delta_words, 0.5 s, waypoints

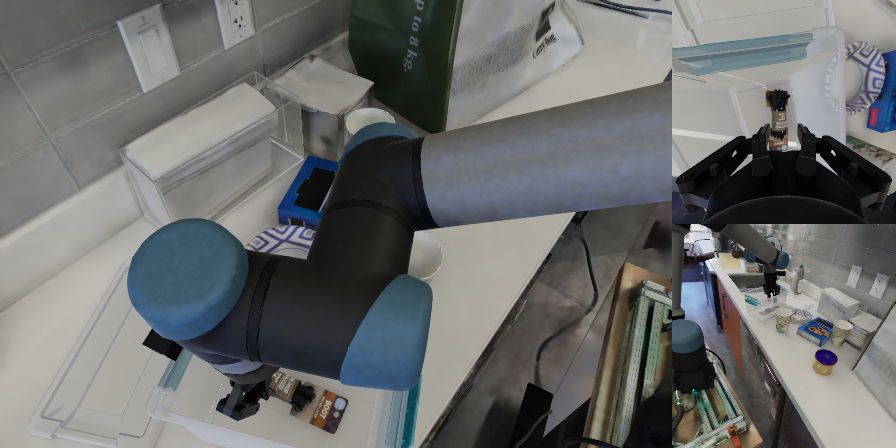R -73 524 214, 8 98 18, 40 -20 89, 44. Camera 607, 0 77 64, 100 0 0

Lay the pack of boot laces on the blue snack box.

R left 1 down 23 tipaway 0 open 1
